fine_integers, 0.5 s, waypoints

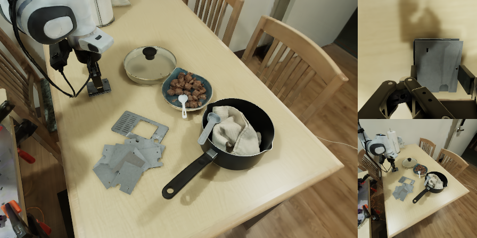R 365 253 24, 0 -1 -100, 2 100 -1, 59. Camera 372 -392 586, 27 55 -79, 92 -40 4
36504,25283,2405,-324,-31388,112,5871

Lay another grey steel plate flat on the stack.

36564,25306,2474,-332,-31400,96,8780
